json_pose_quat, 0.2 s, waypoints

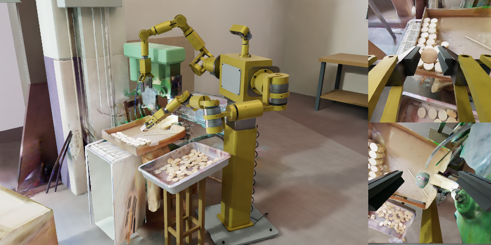R 441 -453 905, -1 -2 -100, -69 -72 2, 91. L 543 -79 779, 43 -63 -64, -85 -53 -5, 32. Camera 926 1687 1468, -31 -89 -34, -94 33 0
{"right": {"position": [0.441, -0.453, 0.905], "rotation": [0.010, 0.927, -0.375, -0.002], "gripper": 0.091}, "left": {"position": [0.543, -0.079, 0.779], "rotation": [0.184, 0.788, -0.448, 0.380], "gripper": 0.032}}

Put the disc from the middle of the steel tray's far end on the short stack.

{"right": {"position": [0.440, -0.455, 0.905], "rotation": [0.010, 0.927, -0.375, -0.003]}, "left": {"position": [0.541, -0.116, 0.743], "rotation": [0.181, 0.797, -0.453, 0.357], "gripper": 0.018}}
